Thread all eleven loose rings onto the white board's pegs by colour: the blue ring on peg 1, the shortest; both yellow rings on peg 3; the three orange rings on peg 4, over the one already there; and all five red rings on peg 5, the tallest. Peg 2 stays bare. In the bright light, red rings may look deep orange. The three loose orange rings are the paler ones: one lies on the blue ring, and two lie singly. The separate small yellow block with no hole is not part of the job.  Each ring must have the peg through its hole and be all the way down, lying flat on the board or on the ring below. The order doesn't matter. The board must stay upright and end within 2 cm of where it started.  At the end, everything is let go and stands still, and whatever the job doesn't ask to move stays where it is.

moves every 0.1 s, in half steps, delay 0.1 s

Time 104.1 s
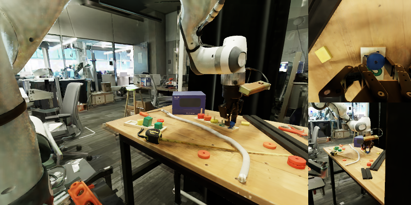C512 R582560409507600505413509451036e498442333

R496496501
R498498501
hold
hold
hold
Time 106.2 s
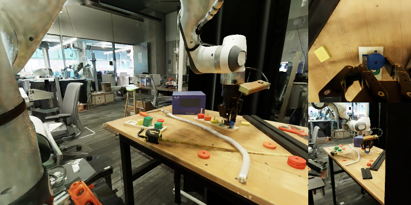C512 R581560409506600505413508451036e498441333

R514512511
R515512514
R517512514
R517512514
R517512514
R515512514
R514514511
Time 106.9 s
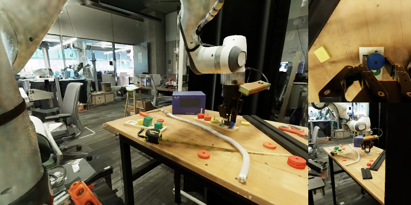C512 R581560409507600506413508451036e498442333

R510514509
R506512508
R503510505
R503510505
R503510505
R503510505
R501510502
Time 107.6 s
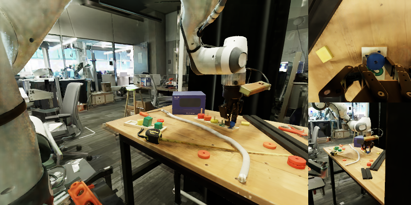C512 R582561410507600506413509451036e499443333

R501506502
hold
R502494500
R502492500
R500494498
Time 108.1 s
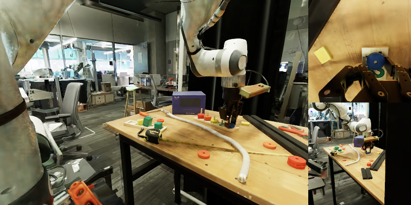C512 R583562411506600507413509451036e500444334

R501496496
R499496494
R499496494
R499496494
R499496494
R494500492
R488504491
R488504491
R488504491
R488502491
R490502491
R492500492500502500518
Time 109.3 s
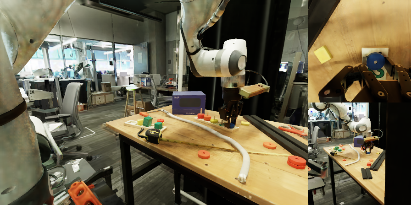C512 R582563410507600506414509451036e499444334

R491498494500502500518
R495480495500502500518
R499460498500502500510
R510438474500498502500
R521424447497496503500
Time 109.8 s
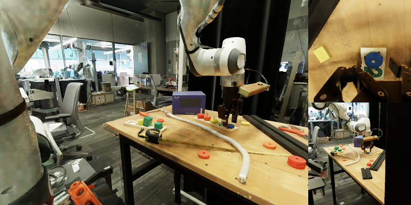C512 R582559409508599506414510450054e498441332

R527436420494494507500
R531454405496492509500
R529474404497492512500
R526492408497490512500
R523500413499490512500
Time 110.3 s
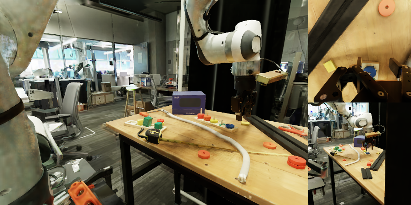C512 R589550393508600502416508447054e497436326

R521502419499490512500
R520508423501492513500
R521512431501492513500
R516514440502494511500
R511512462502494511500
